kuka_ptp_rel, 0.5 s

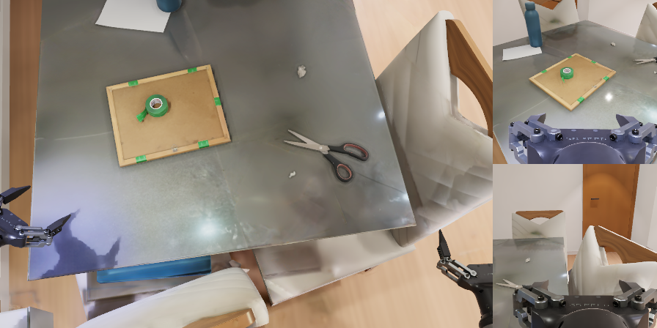R joints -96 63 71 133 39 -34 -23, 420 -341 201, 93 24 -28, 24 -97 -1, 103. L joints 130 -50 -109 -121 -52 35 50, 309 453 202, 75 -31 -58, -37 -93 0, 103. Camera 105 21 1110, 36 8 -93, 21 -98 0

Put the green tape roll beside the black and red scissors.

L: PTP_REL {A1 0.55, A2 8.14, A3 2.77, A4 5.30, A5 -2.25, A6 -1.85, A7 -1.75}
